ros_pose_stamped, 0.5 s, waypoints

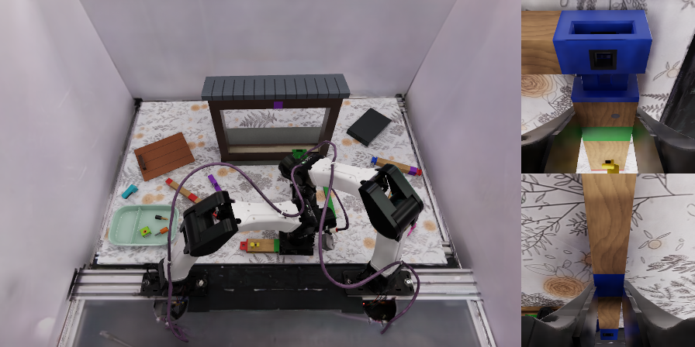R 207 -92 25, 0 0 -100, -2 -100 0, 20. L 112 -28 16, 0 0 -100, -100 1 0, 40. Camera -179 23 949, 51 2 -86, 0 -100 -2
right_pose: {position: {x: 0.2069, y: -0.0924, z: 0.0248}, orientation: {x: -1.000, y: 0.009, z: 0.001, w: 0.002}}
right_gripper: {position: 0.0201}
left_pose: {position: {x: 0.1120, y: -0.0281, z: 0.0160}, orientation: {x: 0.702, y: -0.712, z: -0.002, w: 0.000}}
left_gripper: {position: 0.0400}

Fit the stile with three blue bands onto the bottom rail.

right_pose: {position: {x: 0.2071, y: -0.0877, z: 0.0247}, orientation: {x: -1.000, y: 0.015, z: 0.003, w: 0.002}}
right_gripper: {position: 0.0000}
left_pose: {position: {x: 0.1110, y: -0.0283, z: 0.0164}, orientation: {x: 0.702, y: -0.712, z: 0.002, w: -0.003}}
left_gripper: {position: 0.0000}
